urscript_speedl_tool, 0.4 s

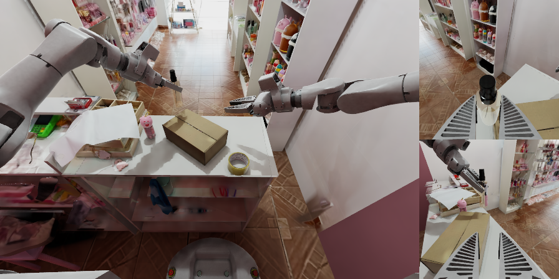R 89 424 573, -77 45 44, 49 0 87, 42. L -149 397 676, 54 66 52, 70 -2 -71, 48. Base. Head 0 48. Camera 624, 0 74 67, 100 0 0

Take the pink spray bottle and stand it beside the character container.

speedl(in_tool([0.000, 0.000, 0.000, 0.00, 0.00, 0.00]), a=5) # right
rq_move(165) # right
speedl(in_tool([-0.114, -0.247, -0.150, 0.45, -0.01, -0.31]), a=5) # left
rq_move(176) # left
set_base([0.000, 0.000, 0.006])
set_head([0.00, 0.00])
